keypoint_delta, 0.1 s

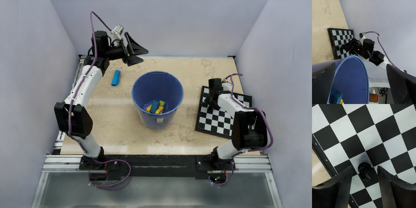R 347 900 490, 38 82 43, 76 -1 -65, 44. L -58 597 580, 89 18 42, 31 -91 -27, 86. Camera 958, 1 88 48, 100 -1 0

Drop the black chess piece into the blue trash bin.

R500504496492502500500502496 L465552562489478515534495439
